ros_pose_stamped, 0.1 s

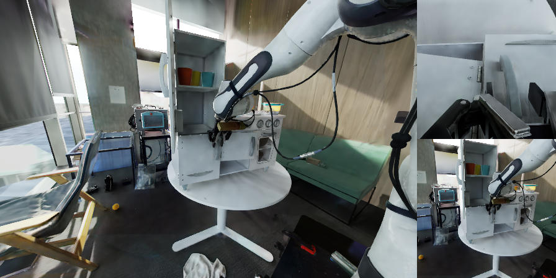R 633 -119 -153, 26 -11 -96, 37 93 -1, 47. Camera 134 409 88, 71 -65 -28, -67 -74 3
pose: {position: {x: 0.6329, y: -0.1186, z: -0.1533}, orientation: {x: 0.185, y: 0.972, z: -0.031, w: 0.140}}
gripper: {position: 0.0469}

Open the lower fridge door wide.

pose: {position: {x: 0.6308, y: -0.1177, z: -0.1522}, orientation: {x: 0.184, y: 0.972, z: -0.030, w: 0.140}}
gripper: {position: 0.0476}
